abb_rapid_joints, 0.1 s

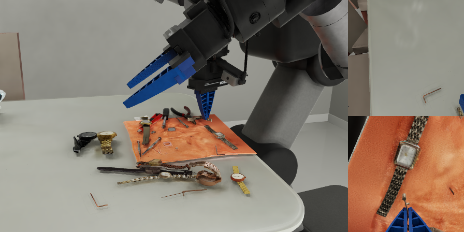R joints -82 -22 98 -114 117 -73 96, 175 13 48, 0 0 -100, 92 39 0, 1. L joints -6 19 29 -124 -134 -80 -67, 434 325 209, 78 -21 -59, -26 -97 0, 101. Camera 542 779 324, -33 -89 -31, -94 34 0
T_ROB_R: MoveAbsJ [-82.3,-21.7,98.3,-114.3,117.4,-72.8,96.0], vmax, fine, tool0;
T_ROB_R: g_MoveTo 1.3;
T_ROB_L: MoveAbsJ [-5.6,18.9,29.1,-124.3,-133.6,-80.2,-67.0], vmax, fine, tool0;
T_ROB_L: g_MoveTo 101.0;

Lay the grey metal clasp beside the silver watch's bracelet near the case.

T_ROB_R: MoveAbsJ [-81.5,-20.5,99.3,-111.7,118.2,-71.6,95.1], vmax, fine, tool0;
T_ROB_R: g_MoveTo 0.0;
